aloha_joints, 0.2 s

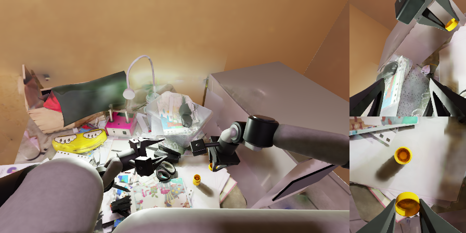R joints -33 54 -62 -131 -18 50 -65, 368 -79 93, -10 20 -97, 99 15 -7, 27. L joints 18 79 -16 -131 -18 -30 2, 385 95 162, 48 -86 -16, -59 -18 -79, 55. Torso joints 702. Base. Camera 64 58 618, 72 0 -70, 1 -100 1
[0.321, 1.375, -0.273, -2.288, -0.307, -0.532, 0.028, 0.61, -0.584, 0.950, -1.091, -2.282, -0.306, 0.875, -1.136, 0.30, 0.702, 0.000, 0.000, 0.000]

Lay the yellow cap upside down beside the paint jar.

[0.321, 1.375, -0.273, -2.288, -0.306, -0.532, 0.028, 0.62, -0.628, 0.919, -1.184, -2.279, -0.400, 0.929, -1.136, 0.23, 0.702, 0.000, 0.000, 0.000]
